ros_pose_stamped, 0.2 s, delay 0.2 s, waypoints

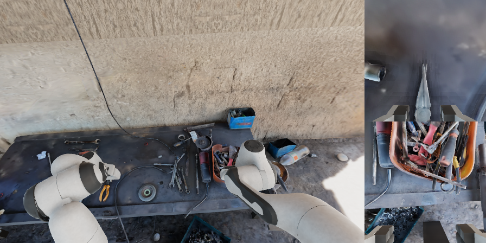R 345 -238 279, 0 -2 -100, -1 -100 2, 61. L 497 528 33, -1 -4 -100, -3 -100 4, 29. Camera -45 29 1133, 68 0 -73, -4 -100 -3
right_pose: {position: {x: 0.3452, y: -0.2377, z: 0.2793}, orientation: {x: 1.000, y: -0.005, z: 0.002, w: 0.012}}
right_gripper: {position: 0.0607}
left_pose: {position: {x: 0.4973, y: 0.5283, z: 0.0329}, orientation: {x: 1.000, y: -0.017, z: -0.003, w: 0.019}}
left_gripper: {position: 0.0294}

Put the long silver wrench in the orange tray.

right_pose: {position: {x: 0.3595, y: -0.2034, z: 0.2578}, orientation: {x: 1.000, y: 0.005, z: -0.008, w: 0.005}}
right_gripper: {position: 0.0637}
left_pose: {position: {x: 0.4948, y: 0.5271, z: 0.0802}, orientation: {x: 1.000, y: -0.016, z: -0.003, w: 0.016}}
left_gripper: {position: 0.0292}
